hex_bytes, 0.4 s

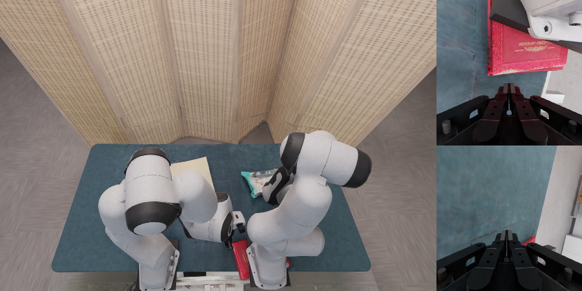R 358 1114 264, 17 71 -69, 21 -71 -67, 1. L 59 1118 194, 14 91 -39, 23 -41 -88, 1. Camera 1159, 1 82 57, 100 -1 0

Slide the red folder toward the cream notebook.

800800800800800800FFF80C7EE86C8057FC81BFFD
